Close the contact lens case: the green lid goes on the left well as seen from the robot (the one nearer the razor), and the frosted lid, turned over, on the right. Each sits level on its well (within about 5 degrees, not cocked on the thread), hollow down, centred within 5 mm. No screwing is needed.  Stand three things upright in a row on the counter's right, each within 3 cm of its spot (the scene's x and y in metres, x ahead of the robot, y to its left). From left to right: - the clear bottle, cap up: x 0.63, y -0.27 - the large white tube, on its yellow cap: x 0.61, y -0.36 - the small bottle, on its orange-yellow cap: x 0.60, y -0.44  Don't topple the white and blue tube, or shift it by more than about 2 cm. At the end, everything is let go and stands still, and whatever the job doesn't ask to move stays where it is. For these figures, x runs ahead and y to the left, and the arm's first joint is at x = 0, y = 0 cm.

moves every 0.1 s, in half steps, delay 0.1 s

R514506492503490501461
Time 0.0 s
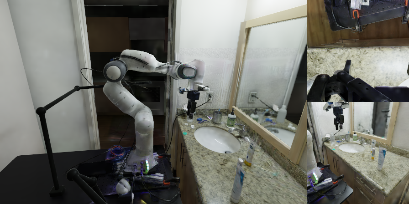C519 R556605476485597480508522597089e448530471

R527514482503480501461
R544524472505468502464
R559532461505458502474
R566536456505452502483
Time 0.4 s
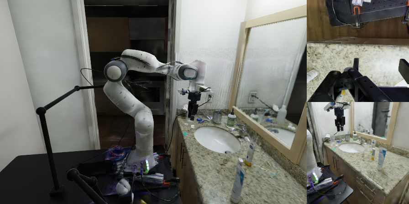C519 R560607473487597481497519598058e451529470

R570536454505450502492
R570534454505450502500
R570534454505450502500
R570532454505450502500
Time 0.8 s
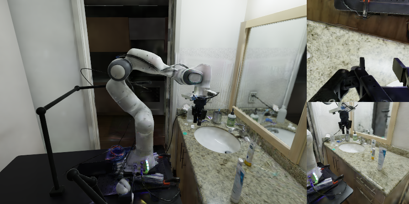C519 R569612467491598482474515595050e457527468

R570532456505448502500
R572530455505448502500
R574528455505448502500
R576528454505450502500
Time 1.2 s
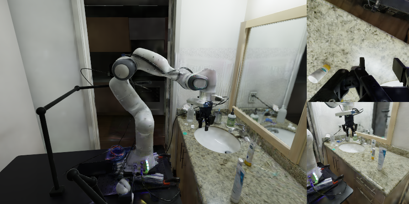C519 R578618462494599484451511587050e464524466

R578526455505450502500
R580528454503450503500
R580528452503448503500
R581528451503448503500
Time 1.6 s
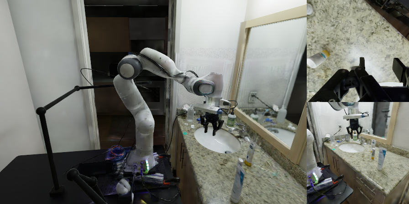C519 R586623456497599487432507573050e473522465

R581528451503448503500
R581528451503450503500
R582528453505450502500
R582528458507450501500
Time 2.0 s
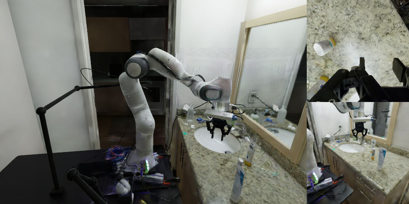C519 R595627449499599488416505554050e483522464

R583530460509450500500
R583530460507450501500
R583530460507450501500
R585530459507450501500
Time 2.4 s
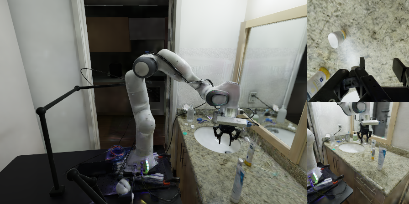C519 R604632444500600492405502532050e494522465

R584530457507452501500
R568522466505466502500
R564520468504468500500
R560518472504468500500
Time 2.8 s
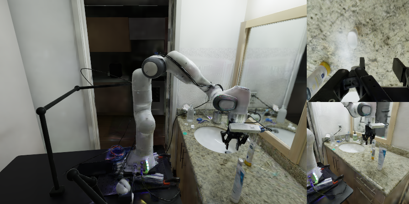C519 R612636439499600496401500512050e505523466

R558516473504470500500
R546510476504478498500
R542510475504480498500
R536508478504482498500
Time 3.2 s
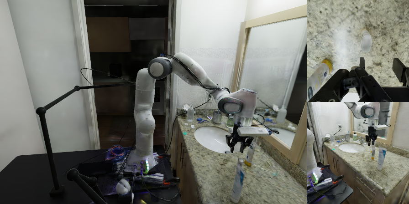C519 R617639437499600497400499500050e512525468

R534506478504484498500
R532504479504486498500
R533504481504486498500
R531504482504486498500
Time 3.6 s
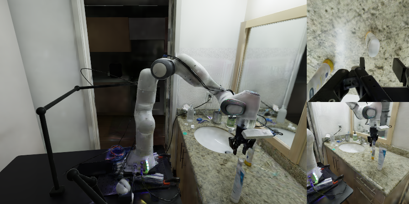C519 R620640435500600498400499493050e515527468

R530504483504486500500
R525502487504490500500
R520500491503494501500
R515498495
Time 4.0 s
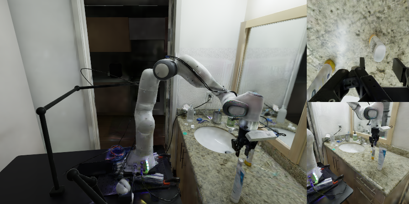C519 R622641433500600498401500488050e518528468

R512496497
R510494498
R508494499
R506496499
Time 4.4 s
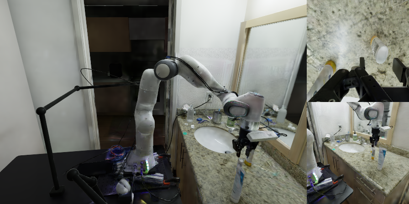C519 R623641433500600498401500487050e519528468

R504498498
hold
hold
hold
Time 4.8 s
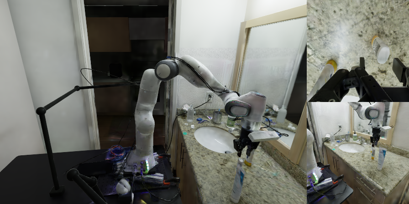C519 R624641432499600499401499487050e520528468

hold
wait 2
R495498498500514500500
R490498498500528500500
R485498496500540500500
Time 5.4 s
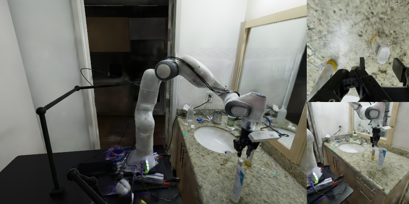C519 R624641432499600500400499490050e520528468

R482498495499546498500
R481518497499540498500
R480534498499532498500
R483538501501524497500
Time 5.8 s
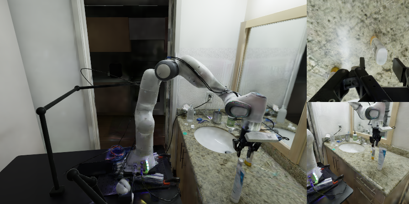C519 R622642432498600500400498509050e520529468

R490540498498520496500
R496538495498518495500
R498536495496516495500
R498532495498514495500
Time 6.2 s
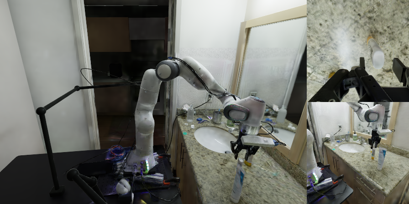C519 R621647432497600501401497515050e521529468

R498528495498512495500
R500522496498510495500
R500522496496508495500
R501522497495508493500
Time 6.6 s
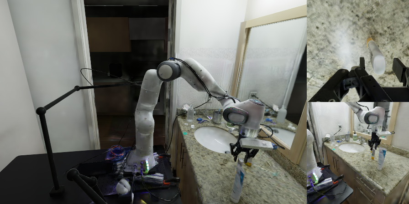C519 R620650432497600502402497518050e523530468

R501522497495506493500
R501516497498506495500
R500512500498506495500
R502508499498506495500
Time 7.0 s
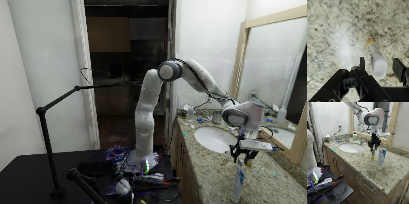C519 R620652431497600501402497519050e523530468

R502506499498504495500
R502504499496504495500
R501504497496504495500
R500504500496504495500
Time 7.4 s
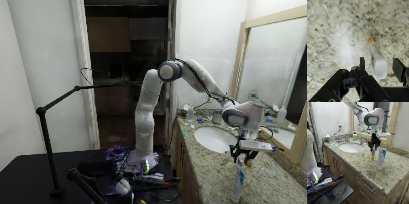C519 R621652431498600501402498520050e524530468

hold
hold
R496496502
R496494502
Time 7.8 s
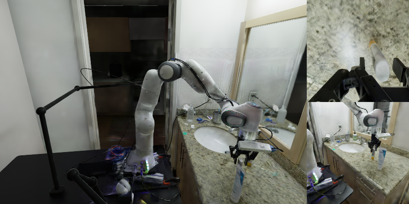C519 R621654431500600500402500522050e523530468

R497494499
R497494497
R497496497
R497498497
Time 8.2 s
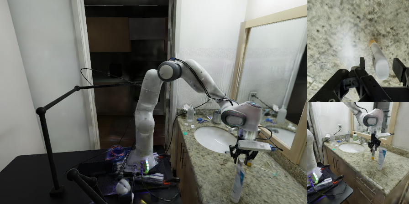C519 R621653431500600500402500521050e523530468

hold
hold
hold
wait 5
R501500502500500500460
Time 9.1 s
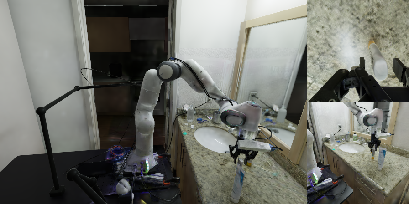C519 R621653431500600500402500521050e523530468

R501500502500500500460
R500500500500500500460
R500500500500500500463
R500498500500500500473
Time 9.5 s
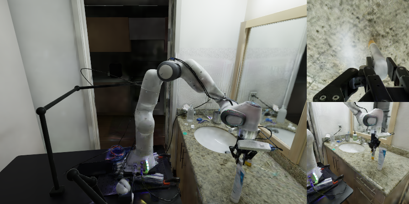C519 R621653431500600500402500521021e523530468

R500498500500500500479
R501484497500500500479
R503470497500500500479
R511456484
R517446473
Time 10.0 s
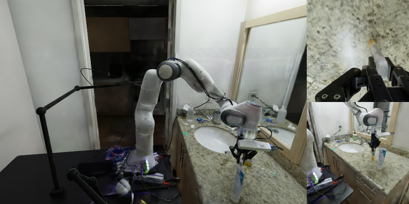C519 R621651430501600499402501521021e522529468

R526448456
R533454442
R540466432
R546476425502496505490
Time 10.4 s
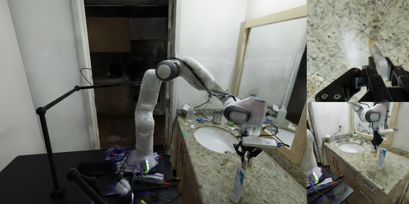C519 R624643424502600498403502523021e522530467

R551488423502496505490
R557496425504496505490
R560502428506496504490
R564506431506496504490
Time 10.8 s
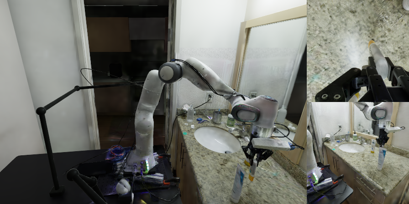C519 R629640412501600497403502523021e528533464

R564508431506496504490
R566510432508496503490
R567514434507496501490
R567518434507494501490
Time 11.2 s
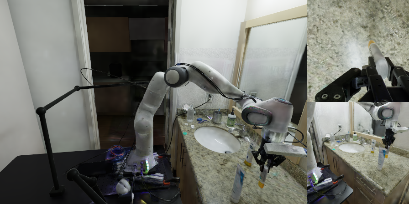C519 R635640401500600496403501523021e536539461

R567522434507494501490
R567526434509494500490
R566530436509496500490
R562534442509496500490
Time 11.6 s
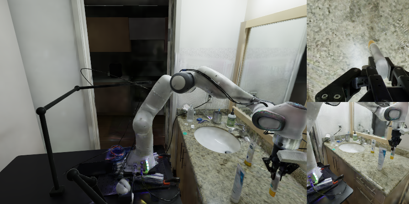C519 R641642390500600496403501523021e543546456

R553530457509494500490
R546534471509494500490
R541534480511494500490
R536534487511494500490
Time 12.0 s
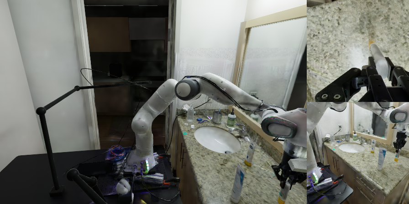C519 R646646384499600496403500523021e548554451

R531530491510494498490
R524528496510494498490
R520526502510496498490
R520526506510496498490
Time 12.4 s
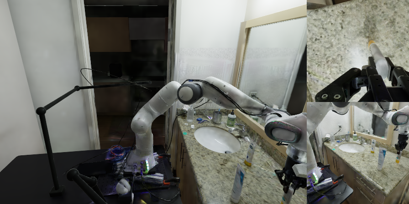C519 R647649381499600496403500523021e550557450

R518526507510496498490
R518526507510496498490
R518522505509496496490
R519518505509496496490
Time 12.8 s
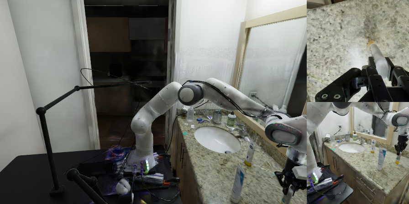C519 R647651382498600496403499523021e551559449

R519512505509496496490
R519510505509496496490
R519510505509496496490
R518510505509496496490
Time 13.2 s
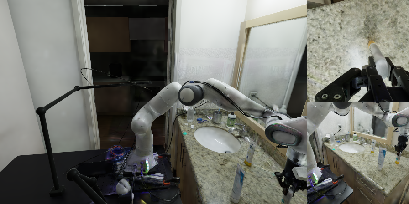C519 R648652382498600497403499523021e551559449

R514510503507496497490
R507508501506498499490
R503504503
R502504504
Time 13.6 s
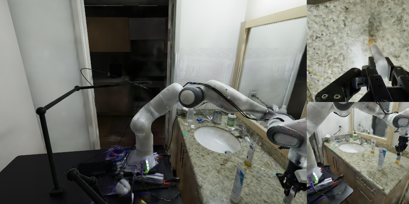C519 R649653382500600500402500522021e552561447

R500504504
R500504504
R497504503
R497504503
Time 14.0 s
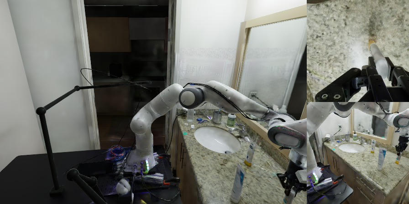C519 R650653382500600500402500521021e552562447

R497504503
R497504503
R497504503
R497504503
R497504503
R497504503
R497504503500500500529
R497504503500500500529
R496502502500500500529
R499496498497500499520
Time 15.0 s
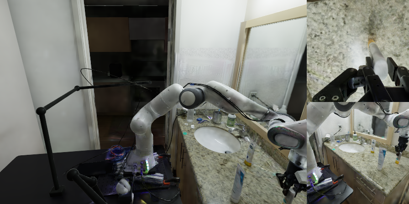C519 R649655383499600501402498521039e552562447

R501470493497500497511
R501450493
R501432497
R500420500
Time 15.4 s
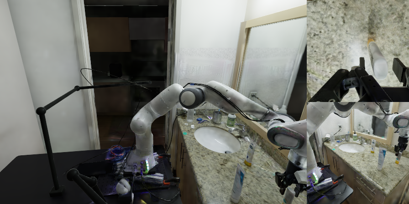C519 R650652383500600501402500521050e552561447

R495422519
R494428535
R492440552
R488450562496502506500
